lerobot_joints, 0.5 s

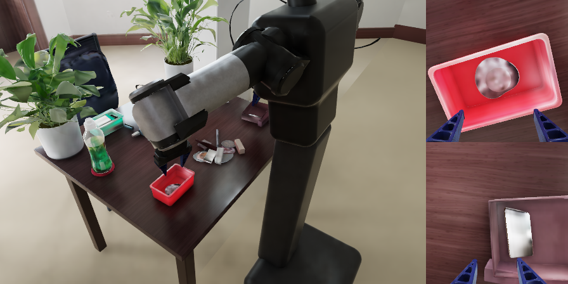R joints -9 -73 30 -123 -58 58 -51, 268 -274 97, 23 21 -95, 10 -98 -19, 38. L joints -28 82 -52 -128 54 62 43, 261 291 111, 17 -4 -98, -25 -97 0, 67. Camera -315 841 843, 47 -63 -62, -81 -59 0
{"right_j1.pos": -8.5, "right_j2.pos": -73.3, "right_j3.pos": 30.5, "right_j4.pos": -123.1, "right_j5.pos": -58.5, "right_j6.pos": 57.9, "right_j7.pos": -51.3, "right_grip.pos": 36, "left_j1.pos": -27.8, "left_j2.pos": 82.3, "left_j3.pos": -52.1, "left_j4.pos": -128.0, "left_j5.pos": 54.1, "left_j6.pos": 62.4, "left_j7.pos": 43.2, "left_grip.pos": 64}

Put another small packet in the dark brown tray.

{"right_j1.pos": -18.7, "right_j2.pos": -61.3, "right_j3.pos": 37.8, "right_j4.pos": -122.8, "right_j5.pos": -55.9, "right_j6.pos": 71.2, "right_j7.pos": -28.6, "right_grip.pos": 35, "left_j1.pos": -27.8, "left_j2.pos": 82.3, "left_j3.pos": -52.1, "left_j4.pos": -128.0, "left_j5.pos": 54.1, "left_j6.pos": 62.4, "left_j7.pos": 43.2, "left_grip.pos": 64}
